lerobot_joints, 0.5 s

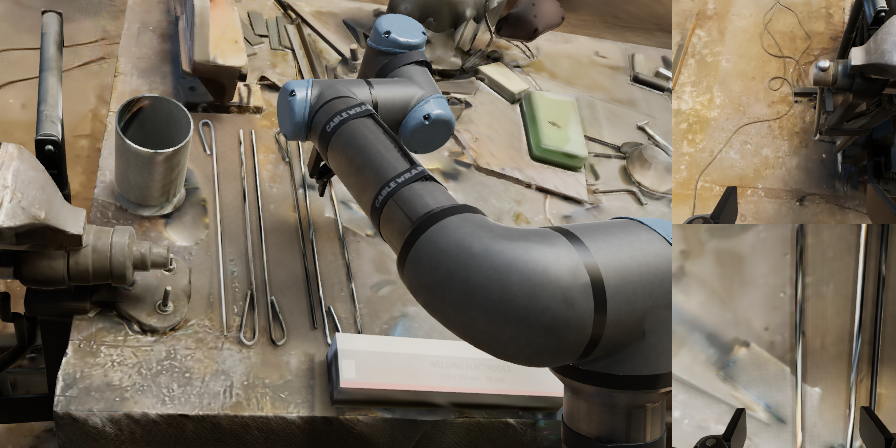R joints -84 -132 -66 -72 90 -173, 765 -358 58, 0 0 -100, 2 100 0, 79. L joints -43 -52 -111 -85 70 42, 368 376 381, 48 2 -87, 2 -100 -2, 88. Camera -4 5 881, 62 -30 -73, -19 -96 23
{"right_j1.pos": -83.7, "right_j2.pos": -131.8, "right_j3.pos": -65.9, "right_j4.pos": -72.5, "right_j5.pos": 90.0, "right_j6.pos": -172.5, "right_grip.pos": 90, "left_j1.pos": -43.3, "left_j2.pos": -52.2, "left_j3.pos": -110.9, "left_j4.pos": -85.5, "left_j5.pos": 70.3, "left_j6.pos": 42.1, "left_grip.pos": 100}

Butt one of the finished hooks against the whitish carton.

{"right_j1.pos": -83.8, "right_j2.pos": -134.3, "right_j3.pos": -66.8, "right_j4.pos": -68.9, "right_j5.pos": 90.0, "right_j6.pos": -172.6, "right_grip.pos": 30, "left_j1.pos": -43.3, "left_j2.pos": -52.2, "left_j3.pos": -110.9, "left_j4.pos": -85.5, "left_j5.pos": 70.3, "left_j6.pos": 42.1, "left_grip.pos": 100}
